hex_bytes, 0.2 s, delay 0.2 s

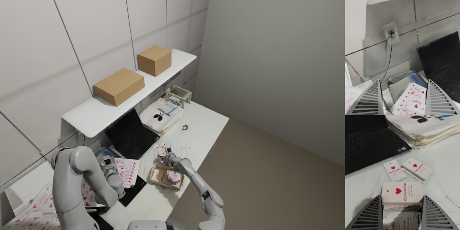R -22 1273 743, -27 74 62, 92 1 39, 87. L -417 983 530, -53 49 69, 84 20 50, 99. Camera 1311, 2 72 70, 100 -3 0

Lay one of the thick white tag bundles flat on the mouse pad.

8247FF7CD8008008006D98008008008008008002C2
